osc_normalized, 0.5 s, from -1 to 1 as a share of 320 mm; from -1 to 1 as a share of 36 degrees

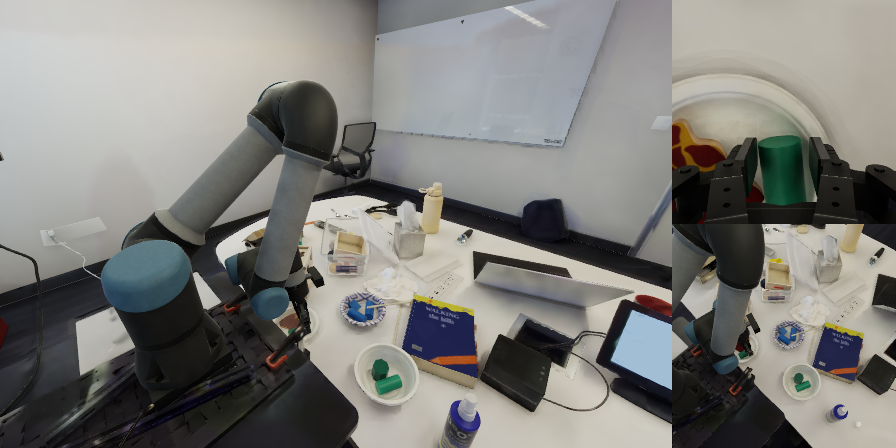R 304 10 35, 0 -23 -97, -39 -90 21, 34. Camera -24 -466 663, 63 63 -45, 70 -71 -2

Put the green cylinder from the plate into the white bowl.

[0.000, 0.000, 0.003, -0.001, 0.001, 0.012, 1.00]
